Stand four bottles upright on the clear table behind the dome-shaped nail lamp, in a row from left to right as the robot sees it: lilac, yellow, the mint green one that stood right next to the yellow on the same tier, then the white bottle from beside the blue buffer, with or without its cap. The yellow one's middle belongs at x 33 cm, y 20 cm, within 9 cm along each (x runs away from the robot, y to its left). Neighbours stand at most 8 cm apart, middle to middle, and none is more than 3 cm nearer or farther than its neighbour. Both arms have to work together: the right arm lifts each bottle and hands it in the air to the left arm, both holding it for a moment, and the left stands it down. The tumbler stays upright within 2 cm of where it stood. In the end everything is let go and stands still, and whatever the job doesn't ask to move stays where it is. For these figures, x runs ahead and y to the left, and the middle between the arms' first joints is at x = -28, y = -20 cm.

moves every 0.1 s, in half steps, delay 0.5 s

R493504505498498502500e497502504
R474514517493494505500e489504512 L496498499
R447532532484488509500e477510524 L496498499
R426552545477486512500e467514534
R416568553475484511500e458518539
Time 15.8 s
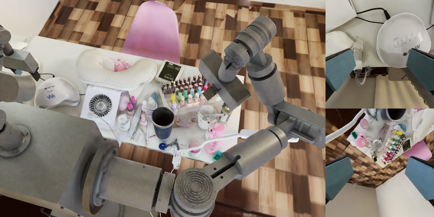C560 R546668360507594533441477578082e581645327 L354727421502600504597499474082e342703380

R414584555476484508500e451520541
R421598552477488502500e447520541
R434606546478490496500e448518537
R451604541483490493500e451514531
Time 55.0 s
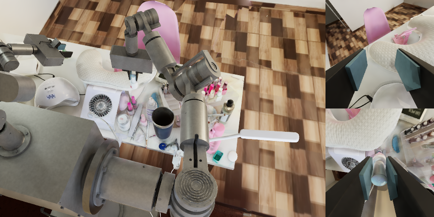C560 R472710407493599509598509482019e518653355 L399715446551564557565514426044e331711371

R471490515502558519490 L597472431508524510500
R471490513502556519490 L593472433508524510500
R475492511501546516490 L576476446507520507500
R480494508501536515490 L561480457505516505500
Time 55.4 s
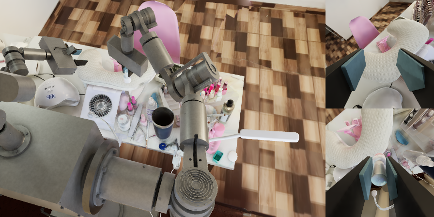C560 R466706411487597518573522435019e517655355 L422708429558565549546523414051e346709374

R487496506500524508490 L540488471504510503500
R491498504501514504490e500492500 L526492483502506502500
R496498501500508502490e504492501 L512498492e500492510
L503498496e492496509
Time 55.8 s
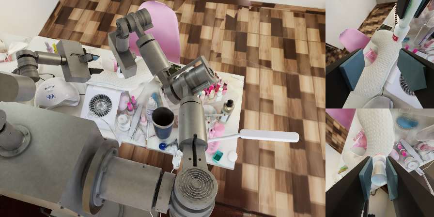C560 R460704414484595525541530414019e515657354 L439704417561567543531530410052e357705375

hold
hold
hold
L509512506
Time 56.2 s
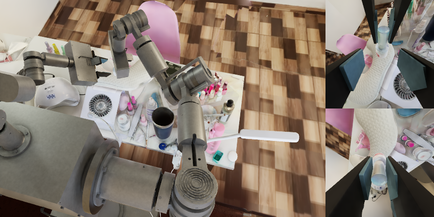C560 R457703415482594529524532408019e514658354 L447701412562567540523533408052e363702376

L518524514
L527536519
L534546525
L525538519
L516524511
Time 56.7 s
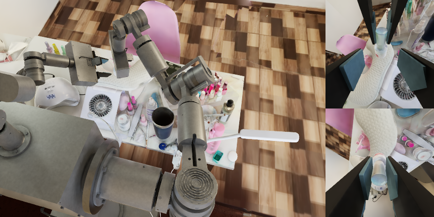C560 R457703415482594528524532408019e514658354 L448702412562567540524533409052e363702377

L509510506500500498467
L502504500500500498467
L500502500500500500481
L500500500502500500489
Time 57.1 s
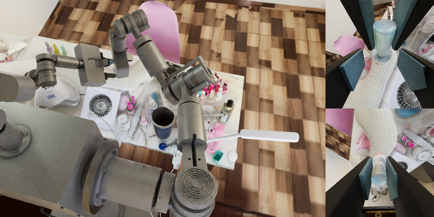C560 R457703415482594528524532408019e514658354 L454710417562567540524533409052e363703376

L500500500500500500489
L500500500500502500490
hold
hold
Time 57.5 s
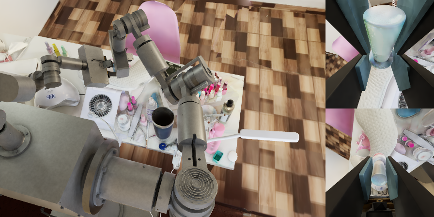C560 R457703415483594529524532408019e514658354 L455711417563567540524533409030e363703375

hold
hold
hold
hold
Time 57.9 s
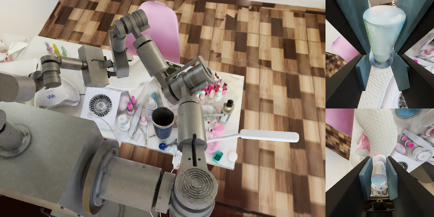C560 R458703415483594528524532408019e514658354 L455711417563566540523533408030e363703375

R500500500500500500514
R498500500502500500514
R500500500500500500507
hold
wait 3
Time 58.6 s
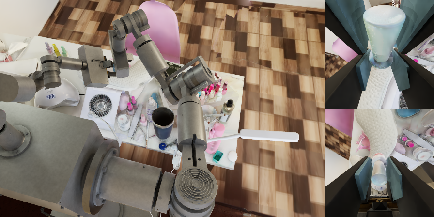C560 R457703415482594529524533409032e514658354 L455711417563566540523533409030e363703375

hold
R514494503 L485498495
R530486504 L467496490
R559476499 L444498495498496500490
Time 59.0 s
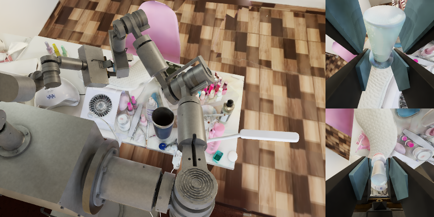C560 R457703415482594528524532408032e515657354 L455711417563566540523533409030e362704375

R581468493 L424500502498494498490
R584470486 L417508539495486495490
R576474476 L416514573491480492490
R554484482 L413516591490476490490
R534490490 L410518596490474490490
R515496495 L407520598490474490490
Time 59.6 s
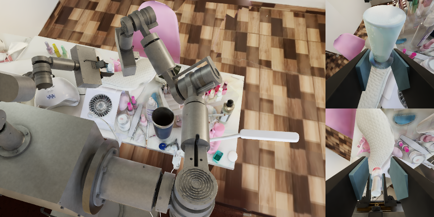C560 R468699415482594528524532408032e522657354 L444710416563566541525533409030e355706375

R504500499 L406520598490474490490
L406518598490472490490
L407516598490472490490e468492506
L407516598490474490490
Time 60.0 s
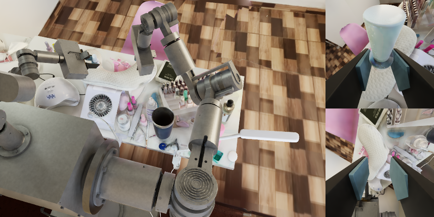C560 R480694411483594529524532408032e533657353 L429713431561565546540525412030e344708375

L408516596490474490490
L413526589492476490490
L423536581493478493490
L442562558493484495490
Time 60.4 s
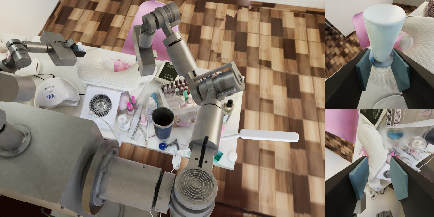C560 R480694411483594529524532409032e534657353 L407718454555565552560512421030e333707377

L459582541495490495490
L478606520496494497490
L493620505
L498610498
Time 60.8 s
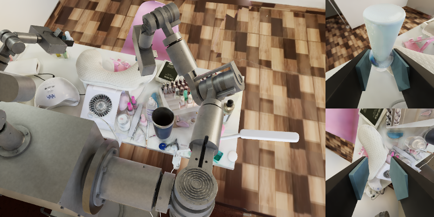C560 R480694411483594529524532408032e534657353 L389724473550565558574503433030e328705379

L499590496
L500560498
L500540498
L500526500
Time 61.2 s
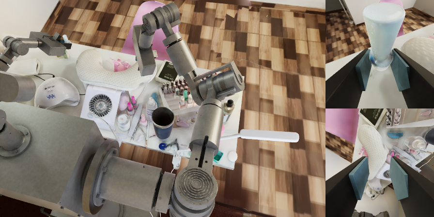C560 R480694411483594529524532408032e534657353 L383744479549564559577500436030e328706378

L500518500
L500508500
hold
hold
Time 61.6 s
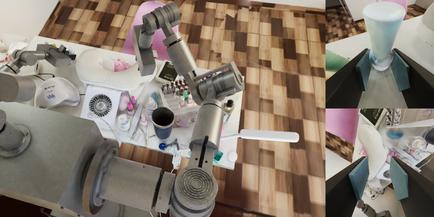C560 R480694411483594529524532408032e534657353 L383758479549565559577500436030e329707376

hold
L500502498500500500514
L500502498500500500513
L500500500500500500506
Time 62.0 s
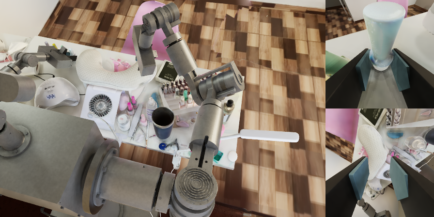C560 R480694411483594529524532408032e534657353 L383760479549564559577500437030e330707376

hold
hold
hold
hold
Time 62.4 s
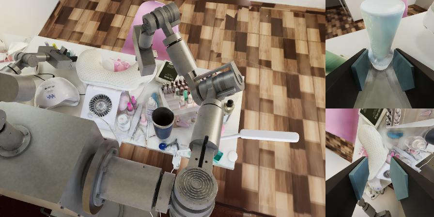C560 R480694411483594529524532408032e534657353 L383761479549564559577500436043e330707376

hold
L494492491
L487482481
L470464468
L460450455500498500500
L452448464502484500500
L454446477502472500500
L460452484500466500500
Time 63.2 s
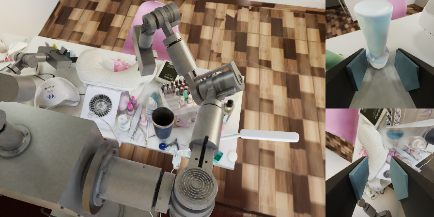C560 R480694411483594529524532408032e534657353 L383760477549565559577500436043e329709374

L463456491500464500500
L478468496500476498500
L488480498500486498500
L494492499500492500500
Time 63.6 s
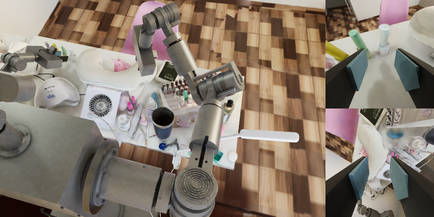C560 R480694411483594529524532408032e534657353 L373748470542565564583501445043e325714365

hold
hold
hold
hold
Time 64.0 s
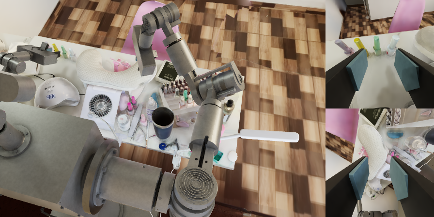C560 R480694411483594529524532408032e534657353 L367741469529565571592501462043e331717361

hold
hold
hold
hold
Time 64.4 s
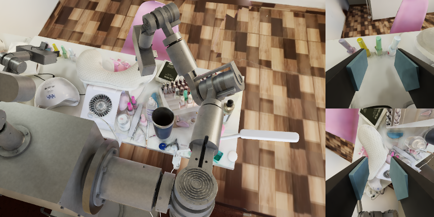C560 R480694411483594529524532408032e534657353 L367740469528564571593501463043e332718360

hold
hold
hold
hold
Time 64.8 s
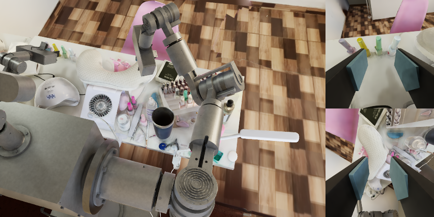C560 R480694411483594529524532408032e534657353 L367740469528564571593501463043e332718360

hold
hold
hold
hold
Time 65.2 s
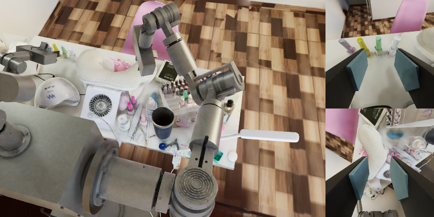C560 R480694411483594529524532408032e534657353 L367740469528564571593501463043e332718360

done
